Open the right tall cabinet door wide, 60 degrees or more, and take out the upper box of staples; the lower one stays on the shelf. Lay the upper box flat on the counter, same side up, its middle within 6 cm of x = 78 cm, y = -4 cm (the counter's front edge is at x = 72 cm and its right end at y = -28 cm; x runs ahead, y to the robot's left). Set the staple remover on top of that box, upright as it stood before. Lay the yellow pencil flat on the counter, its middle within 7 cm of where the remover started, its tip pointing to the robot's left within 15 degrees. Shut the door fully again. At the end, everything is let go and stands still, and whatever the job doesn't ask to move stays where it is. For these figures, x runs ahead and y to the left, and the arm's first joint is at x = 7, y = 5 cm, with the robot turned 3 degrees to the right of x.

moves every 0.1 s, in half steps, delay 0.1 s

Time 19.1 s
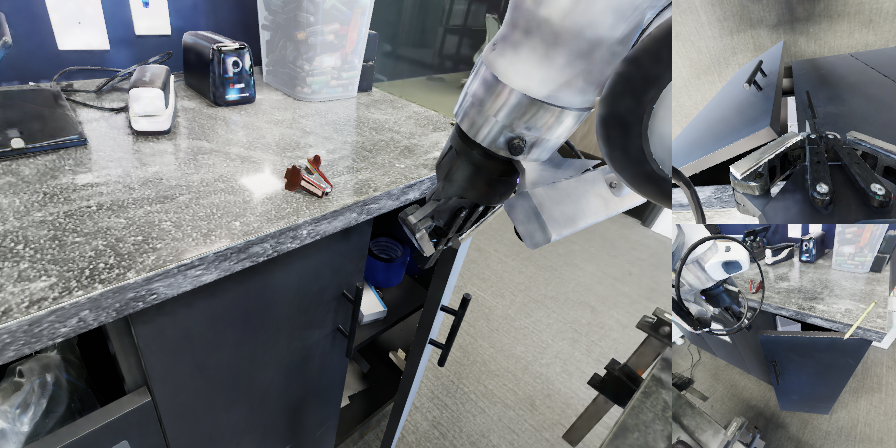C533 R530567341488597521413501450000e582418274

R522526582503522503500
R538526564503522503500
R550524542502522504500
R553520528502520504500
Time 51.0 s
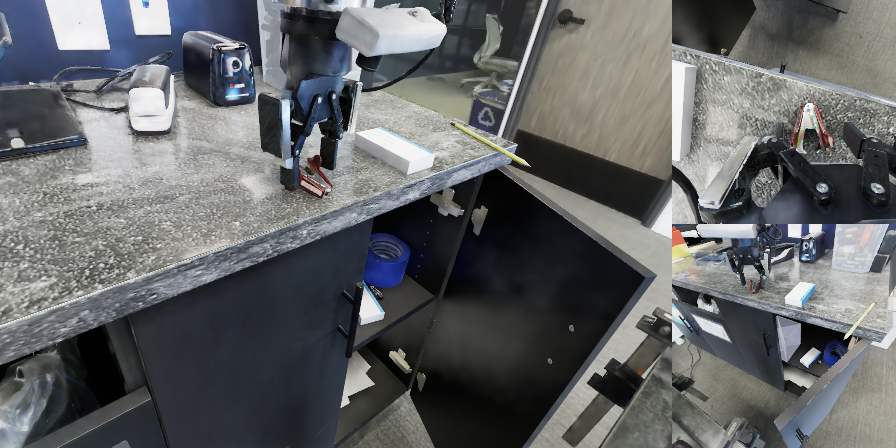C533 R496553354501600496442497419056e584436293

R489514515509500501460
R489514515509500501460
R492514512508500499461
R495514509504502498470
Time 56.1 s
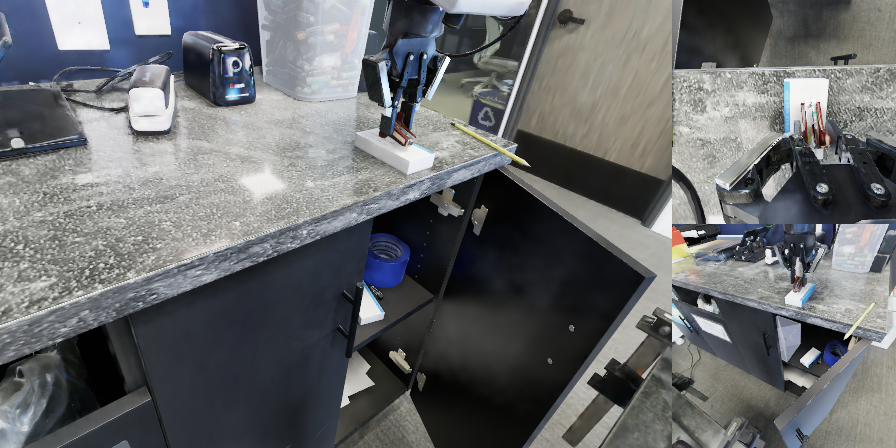C533 R525546383501600498421500438030e594436297

R495516524505494502490
R494516522505494502490
R496516521505494502490
R495516519503494503490
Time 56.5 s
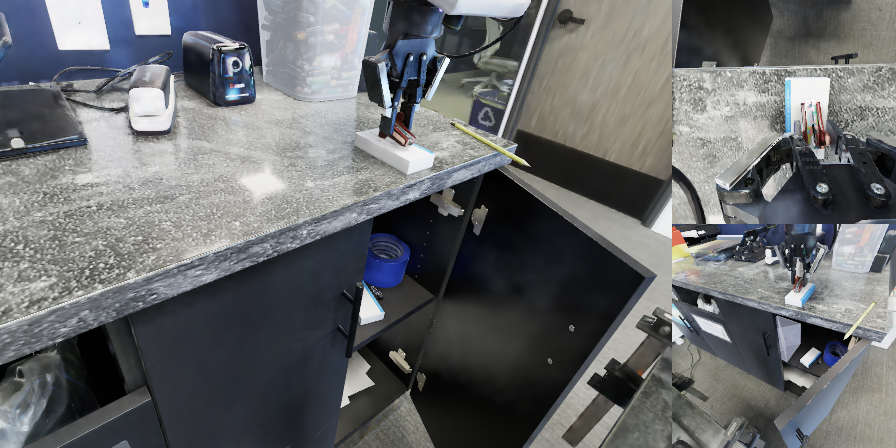C533 R524547384501600499422500438030e594436298

R495512515
R498506510
R497504503
hold
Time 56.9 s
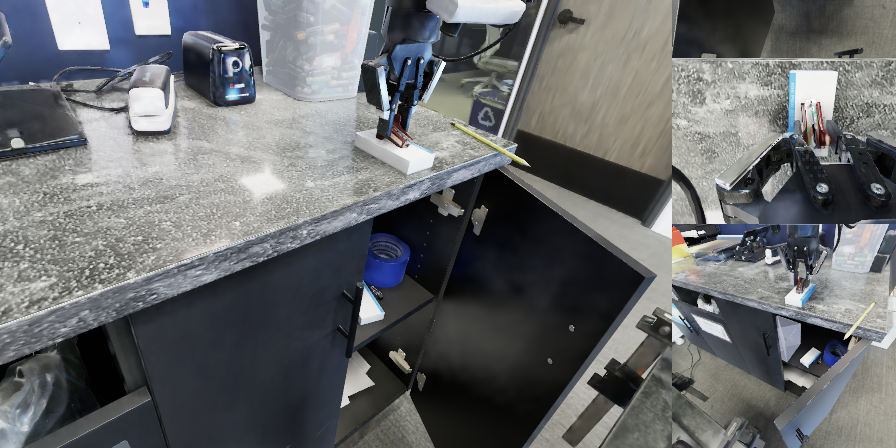C533 R524548386500600499423500436030e594438298

hold
hold
R499502498500500500540
R499502498500500500540
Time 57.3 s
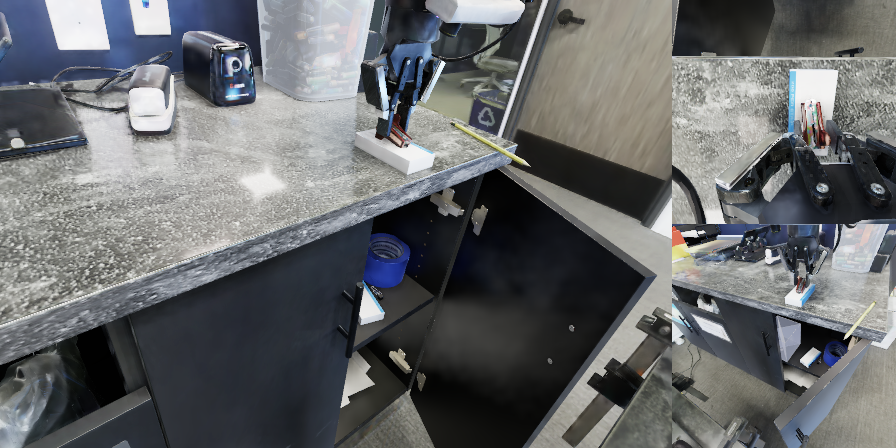C533 R524548386500600500423500436030e594438298

R501502497500500500540
R502500499500500500532
R504498498500500500523
R504494500502500499515
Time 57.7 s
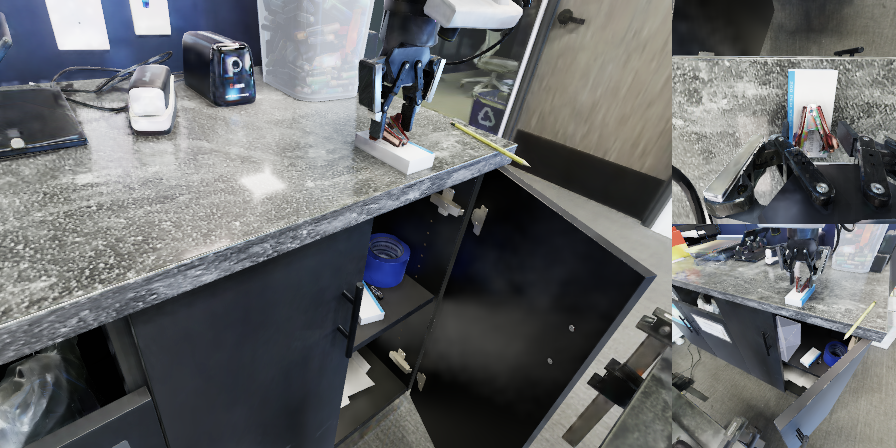C533 R524549386500600499423500436063e594438298

R503492501502500499507
R504494498
R504494498
R504494498
R504494498
R504494498
R506494498
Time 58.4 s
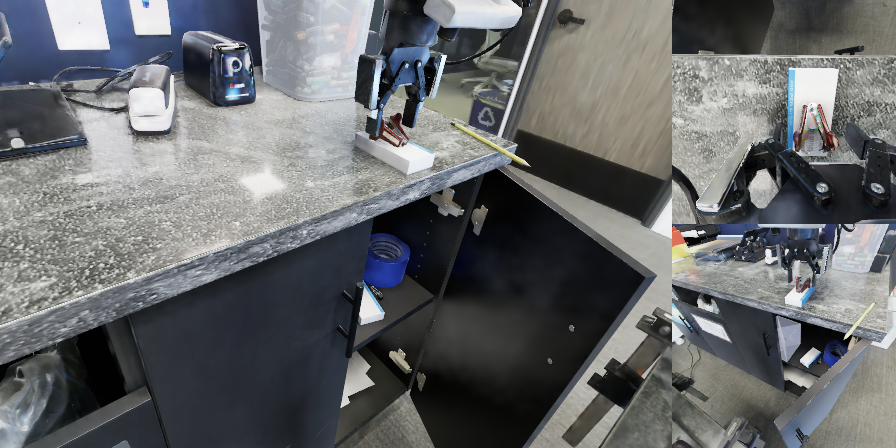C533 R523548386500600500423500436070e594438298

R505496496
R513458499499502498500
R520418502
R547422513497508499500
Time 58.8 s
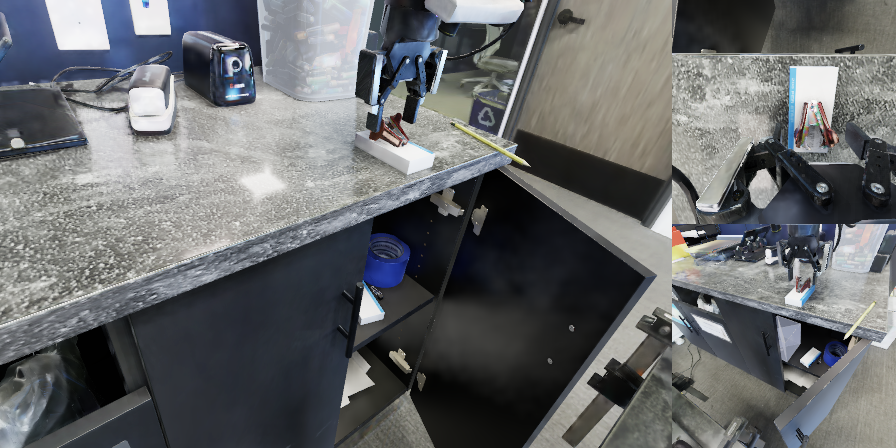C533 R524545388500600502423501436070e594437298

R571440520495514498500
R590468523494518500500
R573494513492514501500
R570506512492514501468
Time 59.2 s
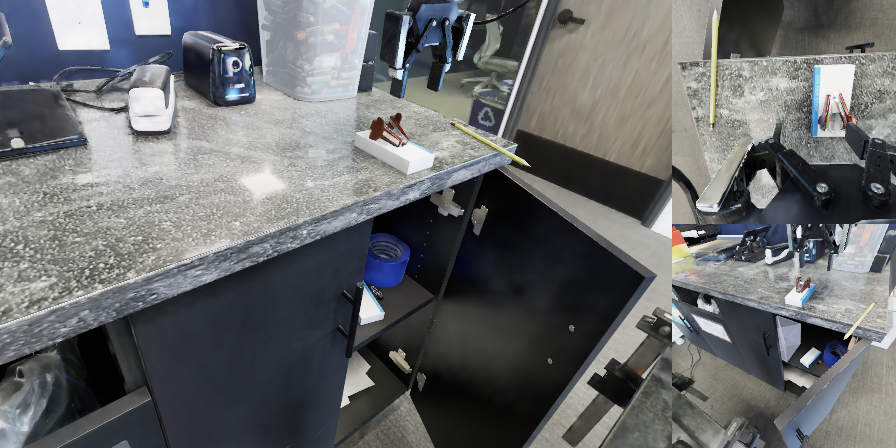C533 R535536393502600503419503442070e598433296

R568510512493514503468
R572510517493516503471
R557506513493514505480
R559512516493512505489
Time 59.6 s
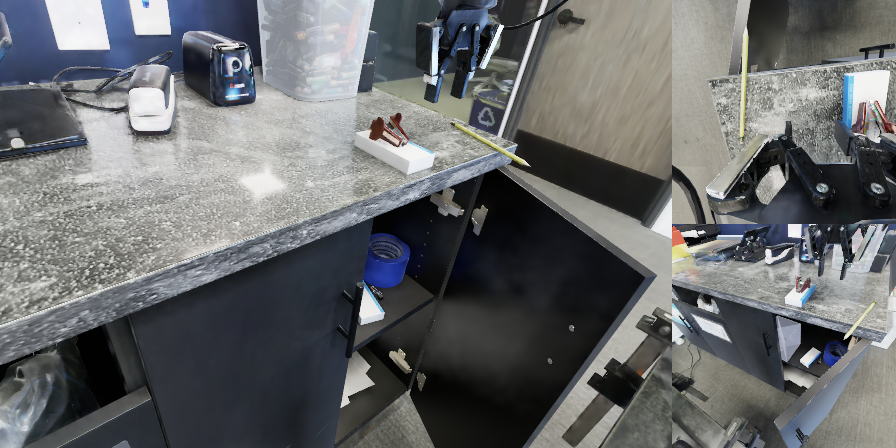C533 R546538398503600502415504447040e601432297

R560518518493512505500
R563526521494512507500
R551526518494510507500
R542530517495510509500
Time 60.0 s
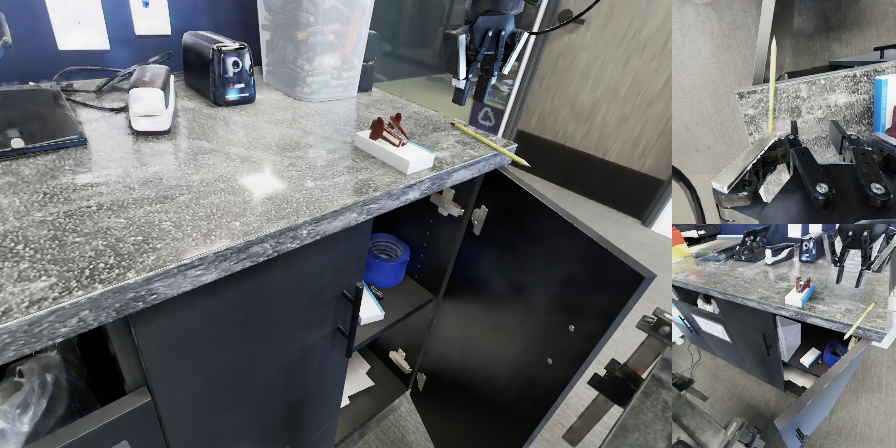C533 R557539401504600501412504453037e605432298

R529530518497508508500
R522532517497506508500
R516532517497506508500
R511530515497504508500
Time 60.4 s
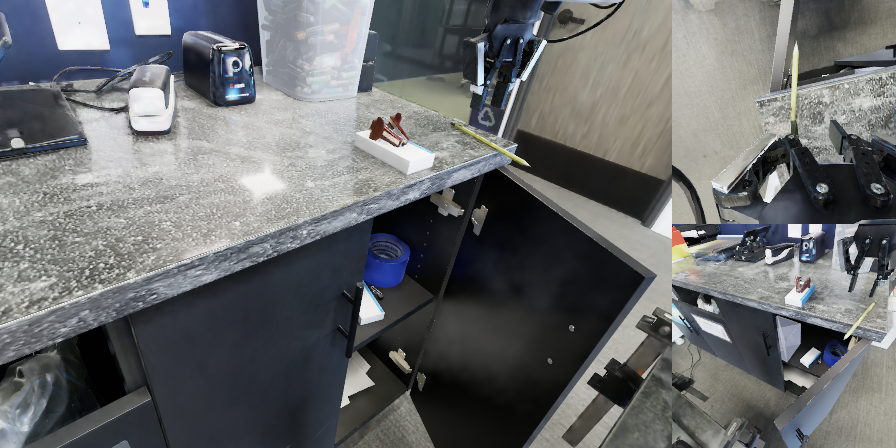C533 R564542403504600501410504456037e607433299

R506526515498504510500
R503524516498504510500
R502522514498502510500
R502522514498502510500
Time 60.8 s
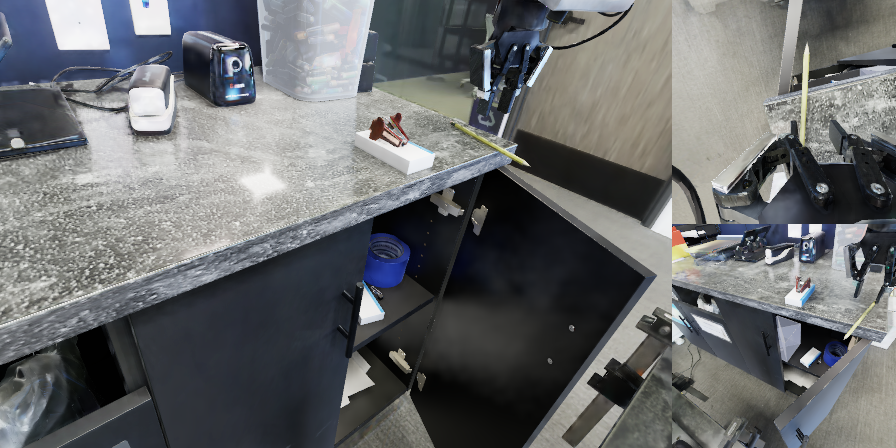C533 R567543404504600501409504458037e608434300

R500522515498502510500
R497520514497502508500
R492518512497502508500
R488516512497502508500
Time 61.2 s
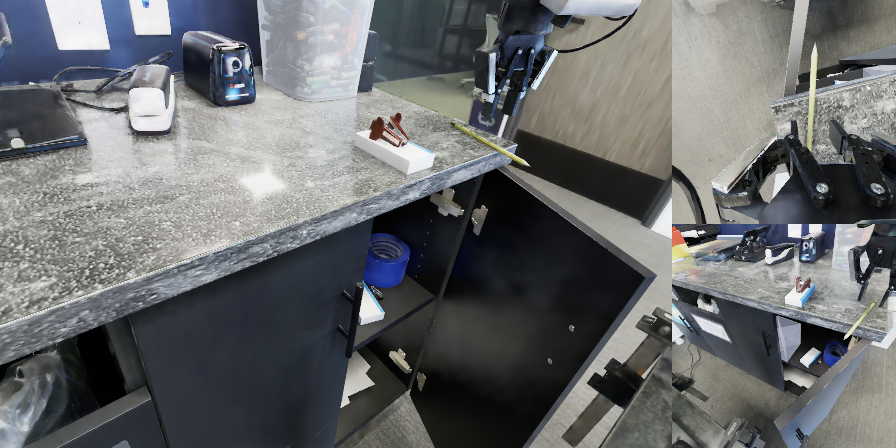C533 R569544405504600501409504459037e608434300

R485514511498500510500
R483514511498500510500
R485514511498500510500
R487514510499500507500
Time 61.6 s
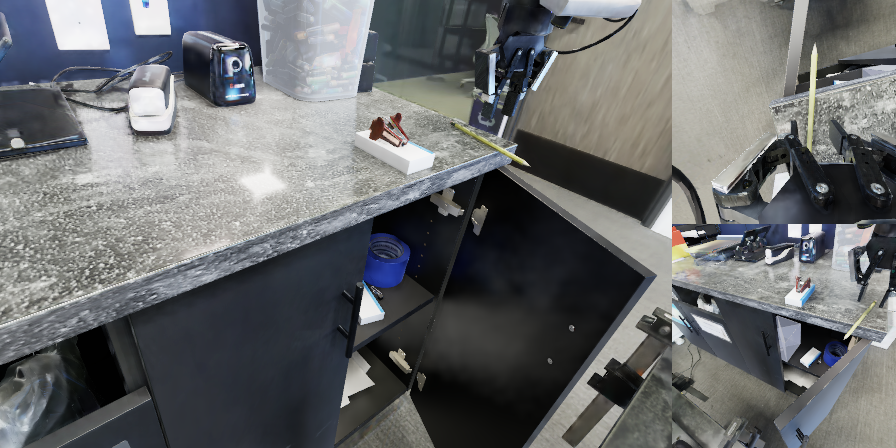C533 R569545405503600500409503459037e609435300

R490510508
R492506506
R493500503
R496496500
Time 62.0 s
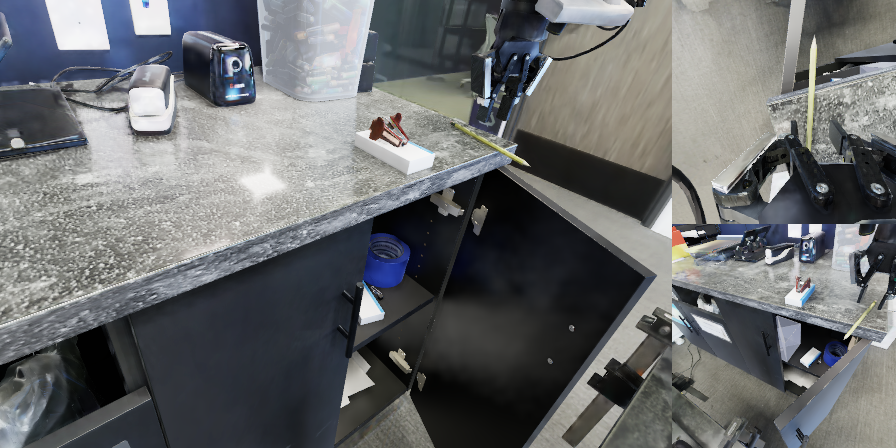C533 R568547407501600500409501459037e609437301

R497496497
R500496496
R502498495
R503498497
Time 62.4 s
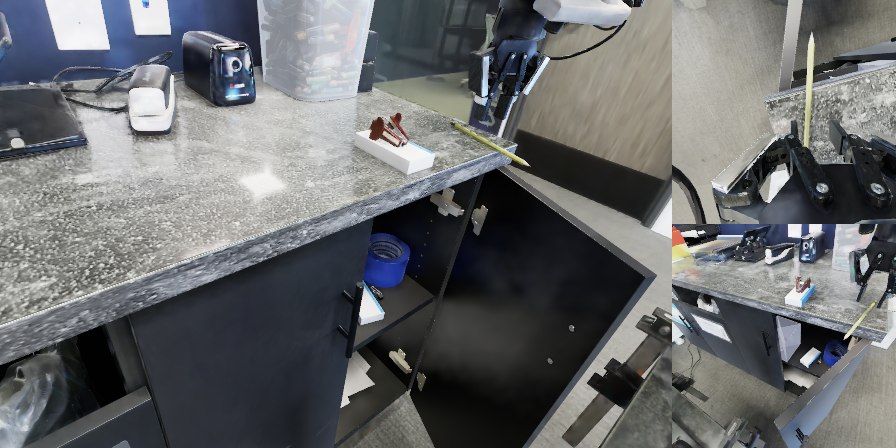C533 R567546407500600500409500459037e609437302

R503498497
R503498497
R502498495
R502498495
R502498495
R503498497
R502498495
R502498495
R502498495
R502498495
R502498495
R503514492
R503528488
R503536488
R505538491500502500500
R504534500
R504532509
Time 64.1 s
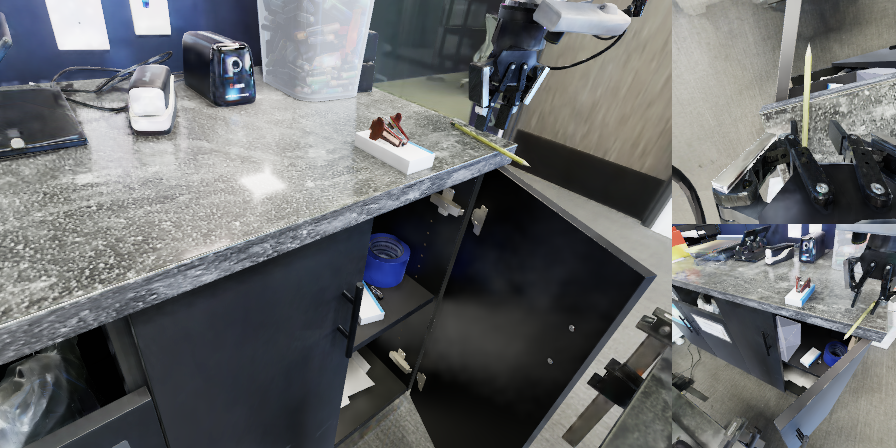C533 R567550403501600497409499458037e609437302

R502532514507504501500
R500532515507504501500
R500534515506504500500
R500532515506504500500
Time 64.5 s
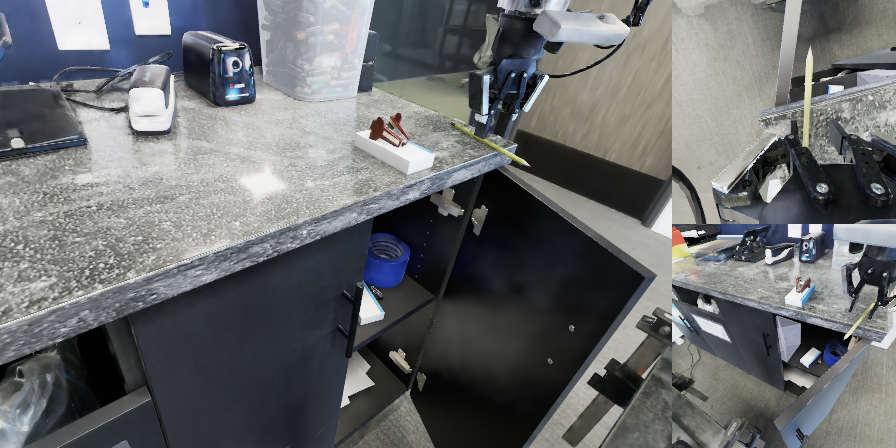C533 R568553402500600497409499458037e609438302

R501526517506504500500
R500520520506504500500
R500516520506504500500
R500514520506504500500
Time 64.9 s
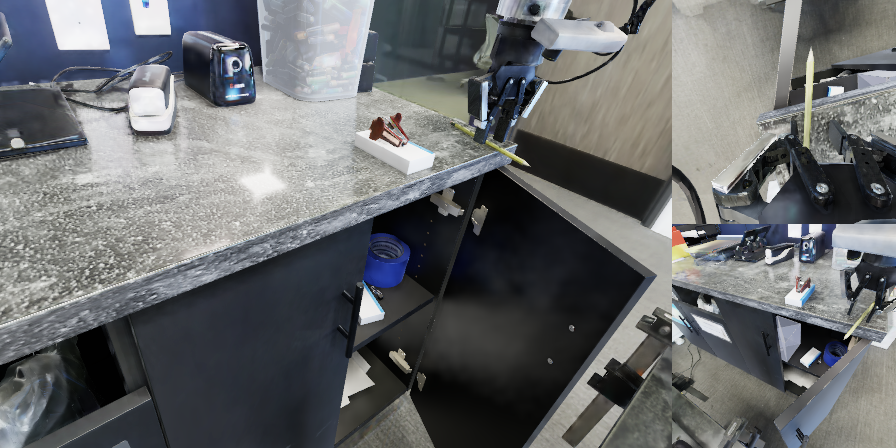C533 R568554402500600497409499458037e609439302

R500514520506504500500
R499514518506502500500
R498510512
R497506508
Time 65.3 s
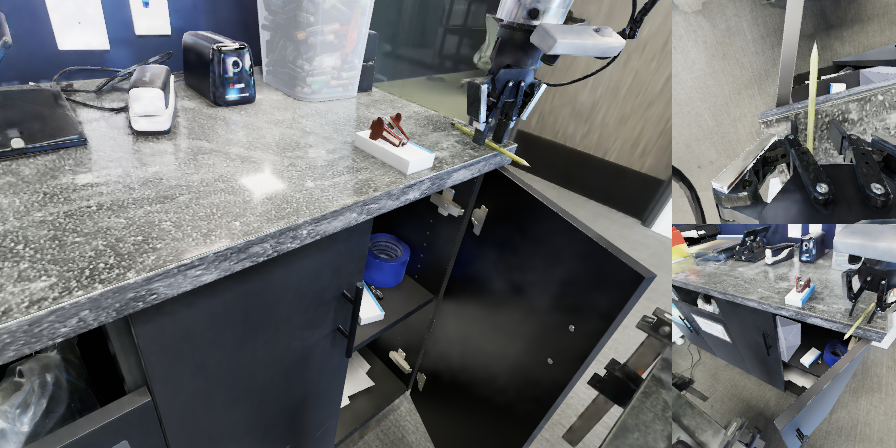C533 R568556404499600499409499459037e609439303

R498500505
R500498504
R502498504
R502498504
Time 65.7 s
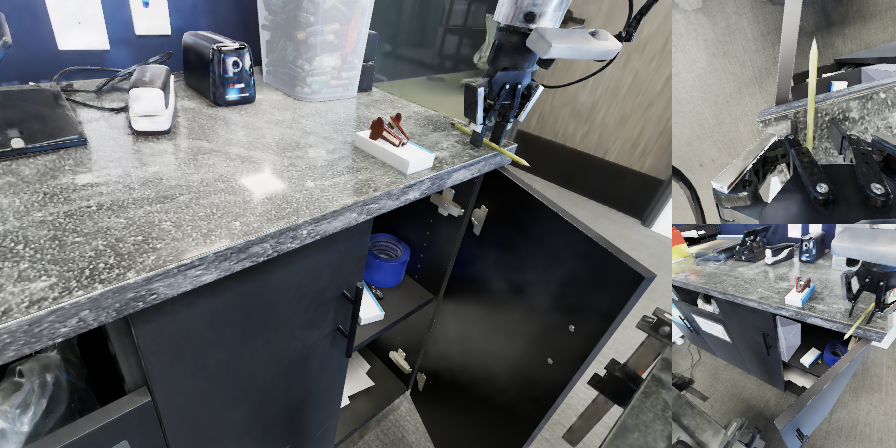C533 R567556404500600500409500459037e608440303

hold
hold
hold
R500502500497500499463
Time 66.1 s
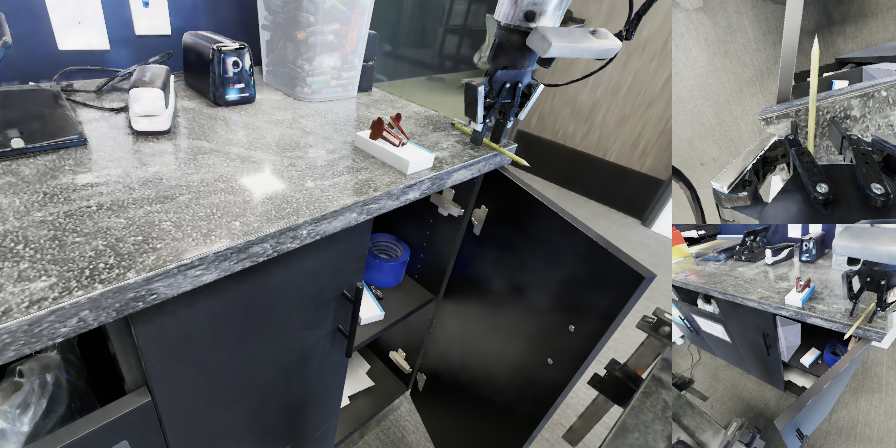C533 R568556405500600500409500459037e608440303

R499500498497500499463
R501500497497500499466
R500500496497500499475
R501502493497500499484
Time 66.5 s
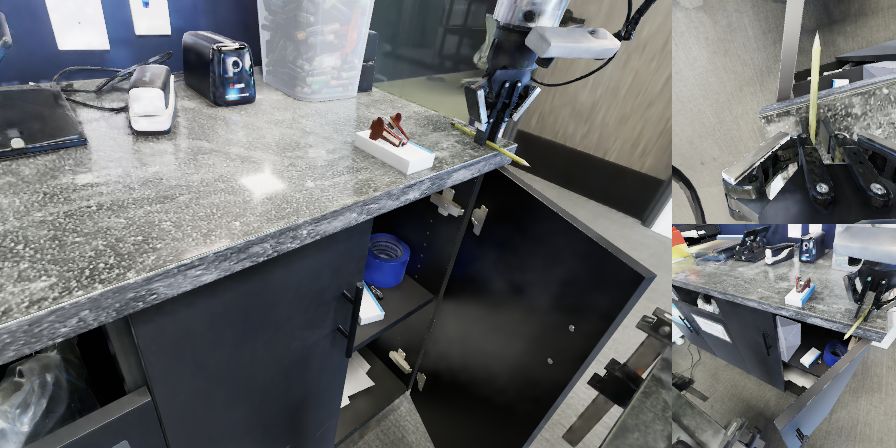C533 R568556405500600501409500459008e608440303

R500502494497500499493
R500500494497500499494
R501500493497500499494
R502502495498500501494
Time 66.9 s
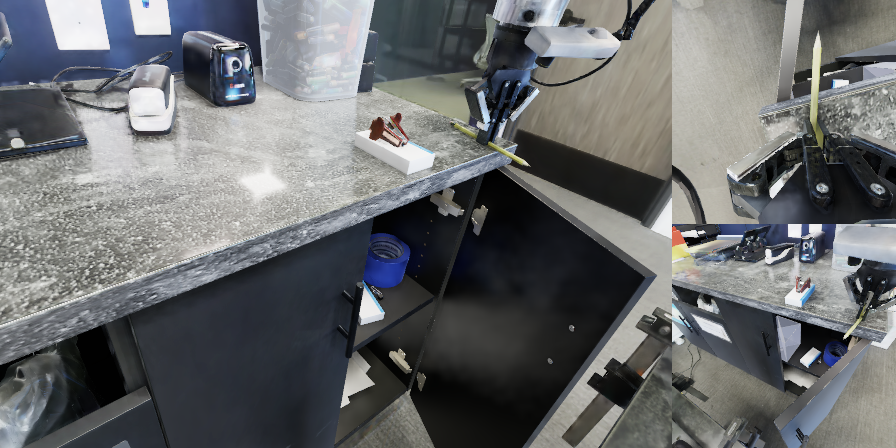C533 R567556405500600500409501459006e608440303

R503502497
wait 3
R501474497
R501444497
R501446497
R499450498
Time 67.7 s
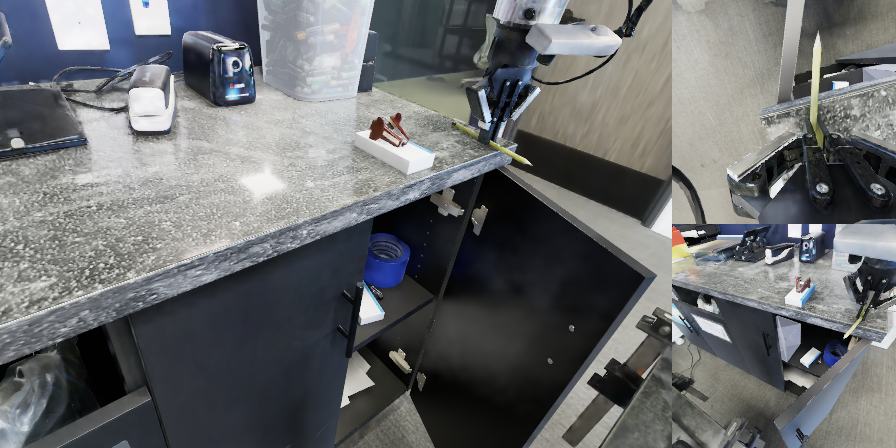C533 R568554405501600500409501459006e608440303

R497462497
R494474496
R493480494
R493484494
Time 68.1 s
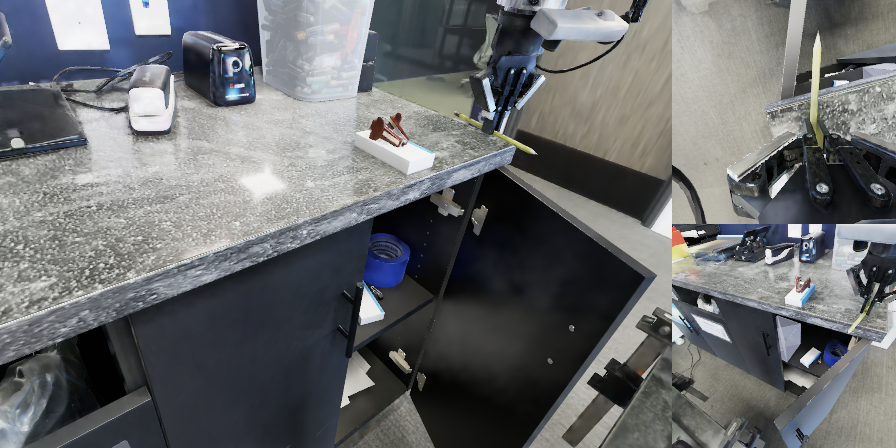C533 R568551405502600500408501460006e608438302

R495486493
R499492492
R501498493
R501502493
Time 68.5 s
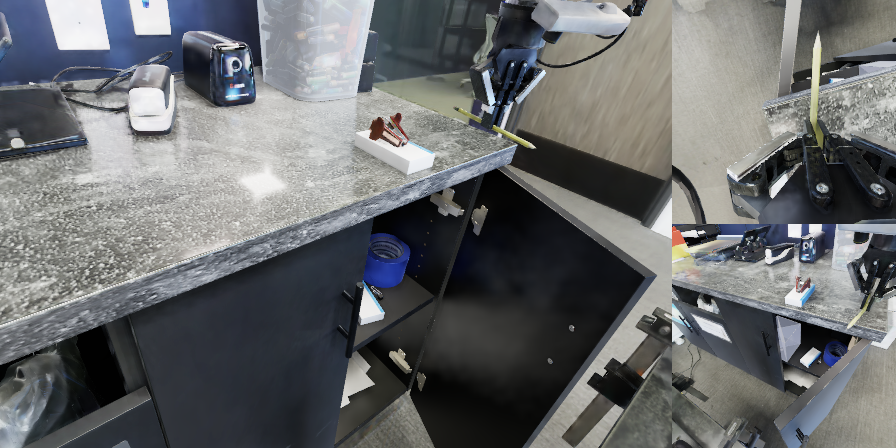C533 R567549405500600500408500460006e609437301

R502502495
hold
hold
hold
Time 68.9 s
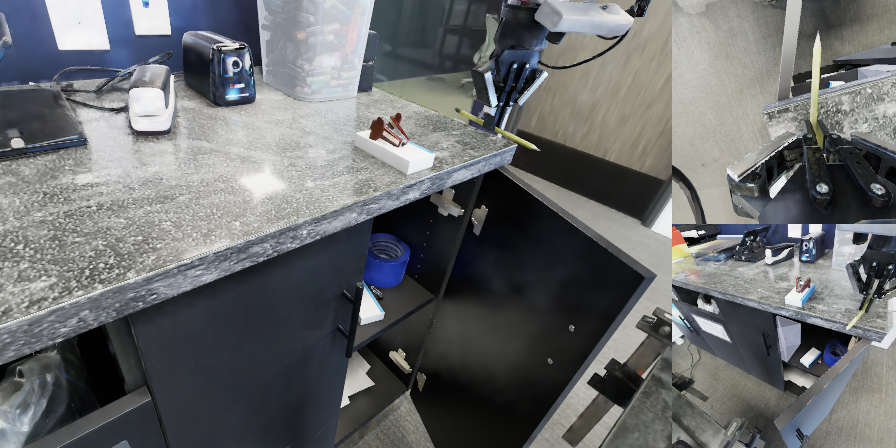C533 R568549404500600499409500459006e609436301

R498500505
R498500505
R498502505
R498502505
R498502505
R498502505
R498502505
R499502503
hold
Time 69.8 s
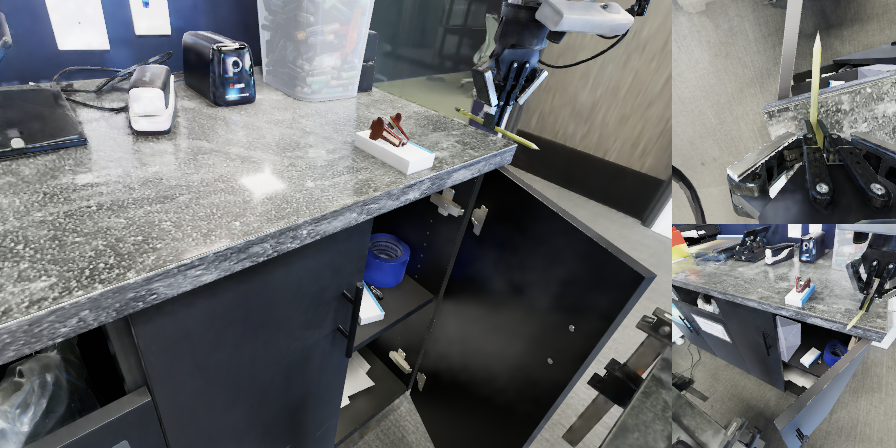C533 R568549404500600500409500459006e609436301

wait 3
R477490486500514500494
R455478471500528500494
R451472466499532498494
R440462456500538496494
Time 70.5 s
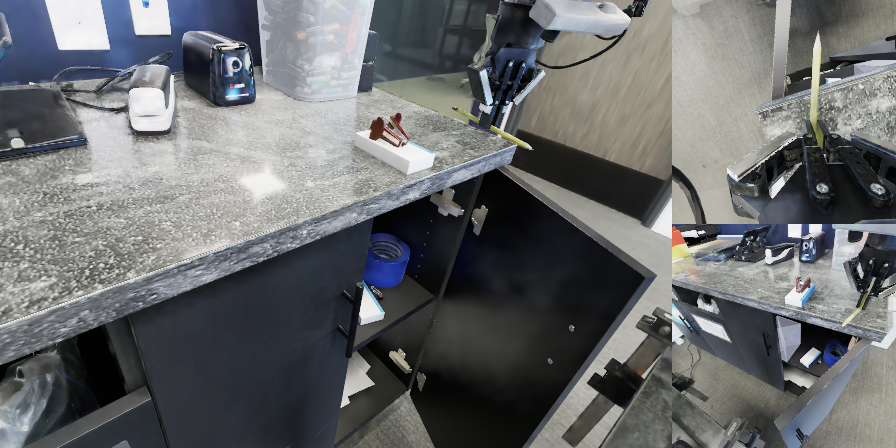C533 R563548403498600499406498466006e607435300

R439454448500542496494
R454458452500538496494
R455458450500540494494
R454458448500544494494
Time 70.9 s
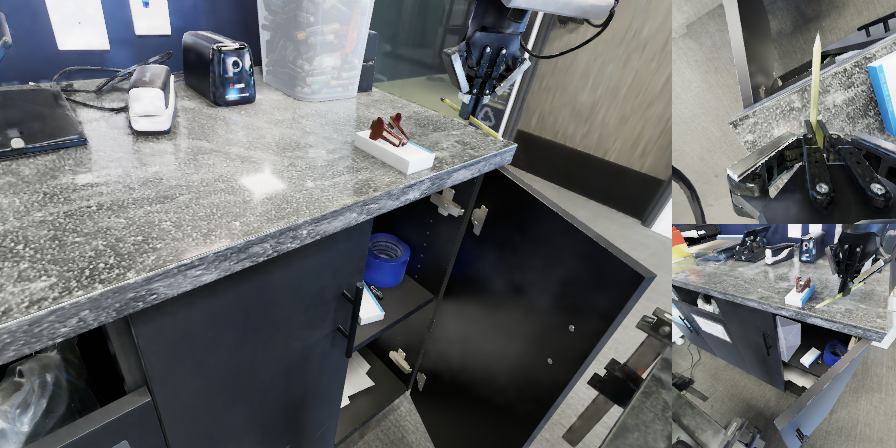C533 R553542397497600500402497482006e604431297

R465466454500540494494
R457470449500542494494
R451472445500546494494
R463478453500540494494
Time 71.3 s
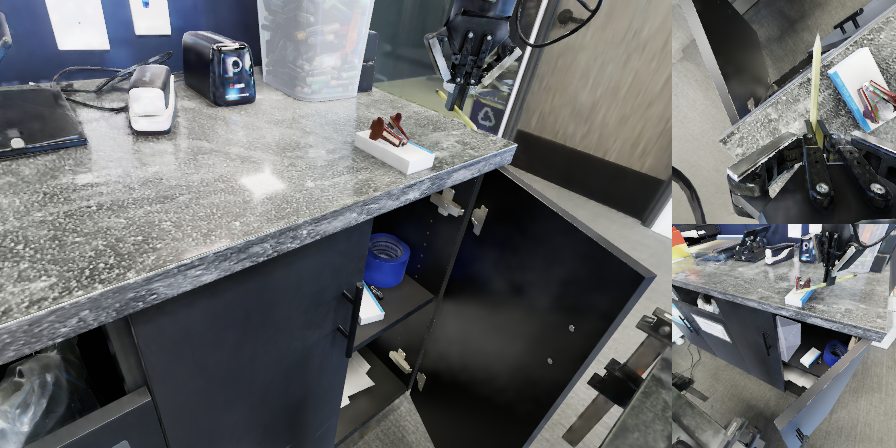C533 R544539391497600500400497501006e600427293

R455482450500542494494
R450484447500546494494
R462488457500540494494
R456490453500542494494
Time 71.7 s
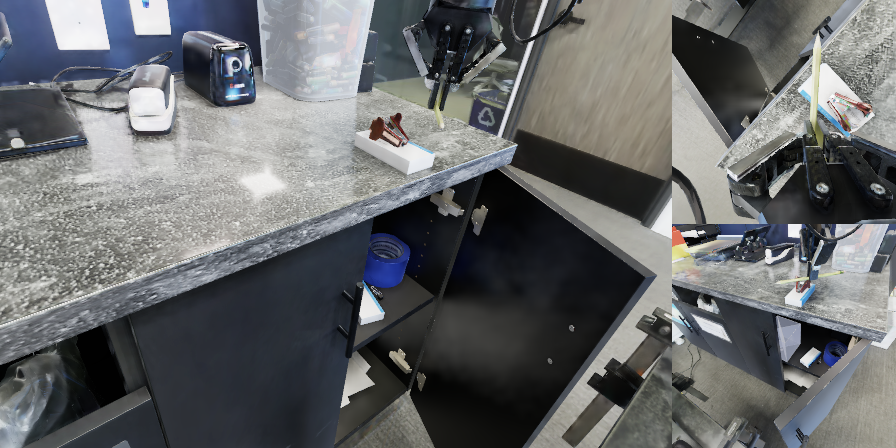C533 R535537384498600499402498519006e596425290

R450490449500546496494
R463492459500538496494
R455492456502542495494
R448492453502546495494
